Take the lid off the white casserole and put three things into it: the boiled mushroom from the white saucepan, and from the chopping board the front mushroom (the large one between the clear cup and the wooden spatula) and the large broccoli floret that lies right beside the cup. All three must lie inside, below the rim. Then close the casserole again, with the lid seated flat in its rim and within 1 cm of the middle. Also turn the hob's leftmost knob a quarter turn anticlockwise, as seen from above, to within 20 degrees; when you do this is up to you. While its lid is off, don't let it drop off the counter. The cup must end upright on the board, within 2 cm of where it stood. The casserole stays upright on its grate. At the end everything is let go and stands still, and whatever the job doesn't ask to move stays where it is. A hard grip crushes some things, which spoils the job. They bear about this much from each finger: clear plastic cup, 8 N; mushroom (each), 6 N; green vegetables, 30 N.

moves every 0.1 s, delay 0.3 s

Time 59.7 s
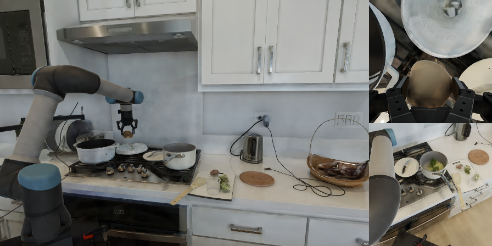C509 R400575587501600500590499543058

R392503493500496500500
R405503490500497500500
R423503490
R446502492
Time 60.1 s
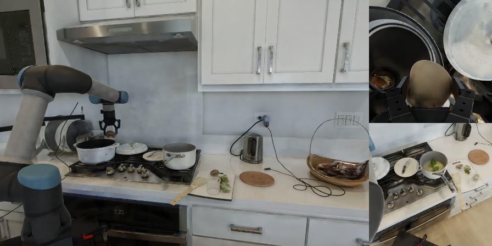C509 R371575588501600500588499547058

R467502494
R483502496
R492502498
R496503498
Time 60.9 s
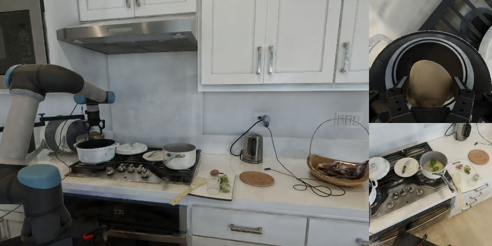C509 R349575585501600500587499548058

hold
hold
hold
hold
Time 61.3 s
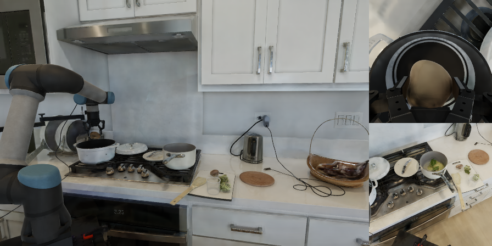C509 R349576585501600500587500549058

R500519504
R499562508
R497603508
R497615506
R497594502
R497564500
R498537499
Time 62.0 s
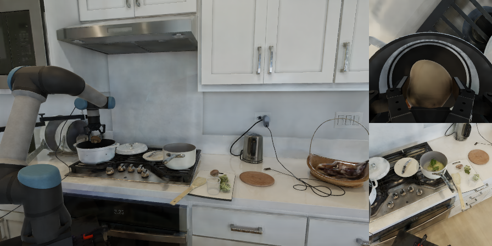C509 R349587587501600501587499549058

R499520499
R499512499
R499508499
R499506499
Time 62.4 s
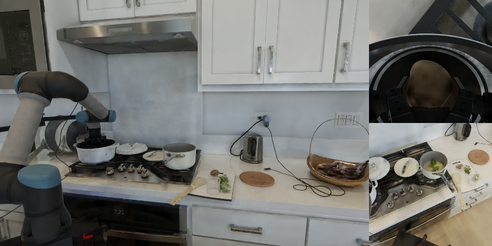C509 R348604587501600501587499549058

R499503499
hold
hold
hold
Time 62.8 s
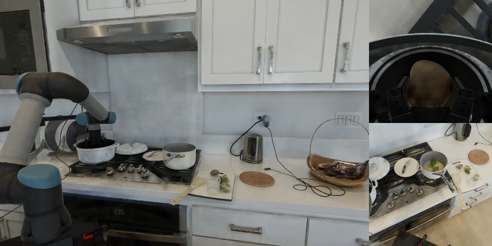C509 R348607587501600500587499549058

hold
R500499500500500500510
R500499500500500500510
R500499500500500500510
R500499500500500500510
R500499501
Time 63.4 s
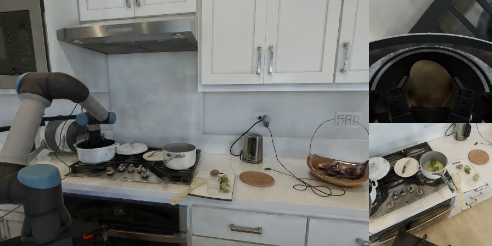C509 R348607587501600500587500549058

R500498501
hold
hold
hold
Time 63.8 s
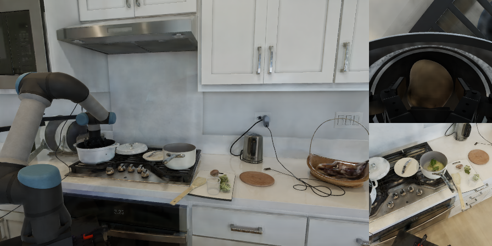C509 R348607587501600500587500549068

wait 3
R500495500
R500490500
R501473499
R502458498
R502444496
R503436496
R503437495500500500492
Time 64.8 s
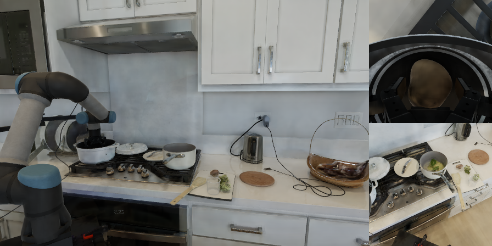C509 R348604587501600500587500549068

R504441496500500500492
R503451496500500500492
R503461497
R503472498
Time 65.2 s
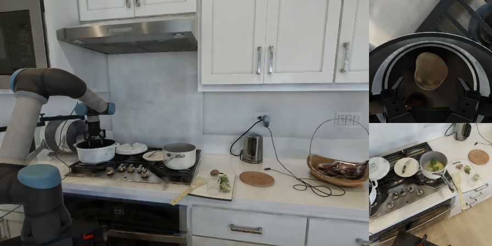C509 R348591586501600500587500549068

R503481499
R503488499
R502493500
R502495500
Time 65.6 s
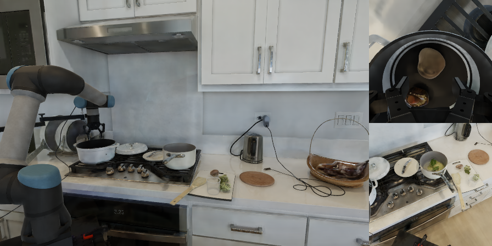C509 R348581585501600500587500549060

R502497500
R502498500
R502498500
hold
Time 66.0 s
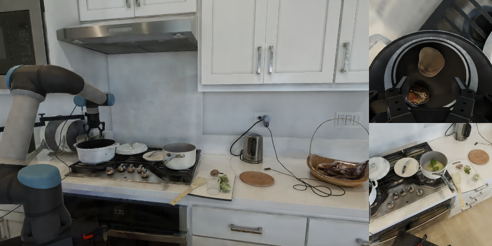C509 R349579585501600500587500549060

hold
hold
hold
hold
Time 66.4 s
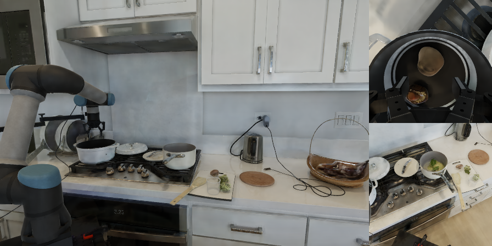C509 R349578585501600500587500549060

R505501501
R523501505500504500500
R550501511499510500500
R584501516499518500500
R621502517498526500500
R604503513498522500500
R630504509497527500500
R657505500496532501500
